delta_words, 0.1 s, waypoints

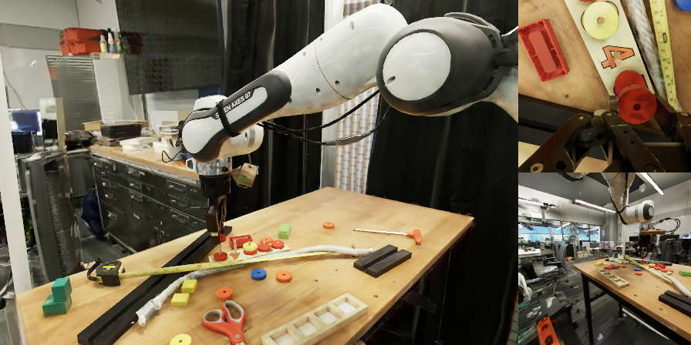R -115 332 731, 0 100 0, -7 0 -100, 36. Camera 407, -1 22 97, 100 3 0

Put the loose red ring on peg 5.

R left 1 down 4 away 1 cw 1 close 36
